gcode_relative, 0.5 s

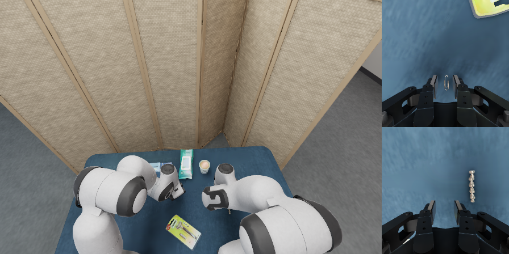R 283 -210 96, -10 -1 -99, -25 -97 3, 30. L 370 57 26, -1 -2 -100, -50 87 -1, 25. Camera -69 -28 1145, 67 -4 -74, -8 -100 -1

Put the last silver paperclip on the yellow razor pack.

T1 G91 G1 X8.5 Y-46.6 Z4.8 A0.7 B-2.2 C4.3 S30.0
T2 G91 G1 X-0.4 Y0.0 Z-5.7
